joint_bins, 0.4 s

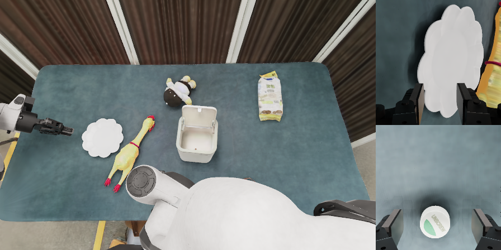R joints 22 15 24 -148 -22 161 115, 281 80 40, 0 -2 -100, -100 6 0, 60. L joints 25 43 15 -97 -46 94 19, 501 463 75, -1 -77 -64, -1 -64 77, 30. Camera 215 -24 845, 39 2 -92, 3 -100 -1

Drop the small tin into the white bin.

131 130 125 129 126 130 130 180 128 128 128 128 128 129 128 91
